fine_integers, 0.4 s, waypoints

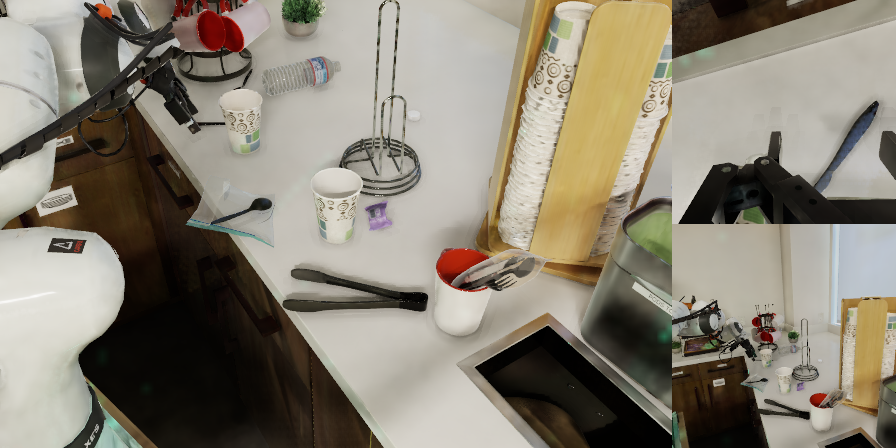R 612 516 28, 33 -26 -91, 58 82 -2, 73. Camera -74 -494 768, 56 50 -66, 66 -75 0
61152,51603,2769,8172,25985,-2116,7267

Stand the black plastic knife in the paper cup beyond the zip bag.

61879,51763,1053,7969,26032,-1971,7233
